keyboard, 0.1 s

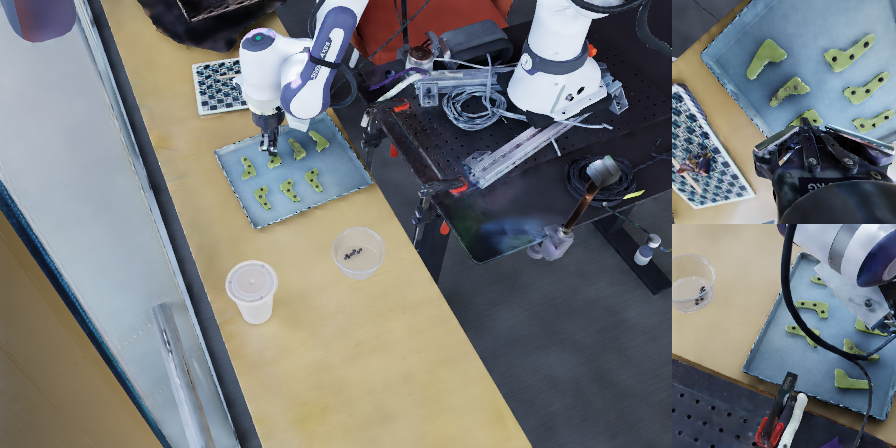R -151 1216 1075, 1 100 1, -12 1 -99, 0. Camera 1241, 0 82 58, 100 0 0

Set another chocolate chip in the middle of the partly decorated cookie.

> d1 r10 s3 q1 z15
